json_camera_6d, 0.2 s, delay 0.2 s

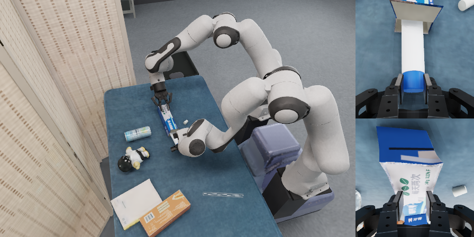R -78 -62 1439, 26 96 5, 94 -26 20, 30. L 11 150 1298, -21 9 97, 93 -27 23, 23. Camera 1116, 0 -65 -76
{"right": {"position": [-0.078, -0.062, 1.439], "rotation": [-0.211, 0.001, 0.977, 0.943, -0.265, 0.204], "gripper": 0.030}, "left": {"position": [0.011, 0.150, 1.298], "rotation": [-0.286, -0.958, 0.029, 0.934, -0.272, 0.230], "gripper": 0.023}}

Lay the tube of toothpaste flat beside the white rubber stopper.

{"right": {"position": [-0.078, -0.062, 1.441], "rotation": [-0.210, -0.002, 0.978, 0.943, -0.263, 0.202], "gripper": 0.030}, "left": {"position": [0.040, 0.200, 1.219], "rotation": [-0.279, -0.953, 0.122, 0.945, -0.250, 0.209], "gripper": 0.000}}
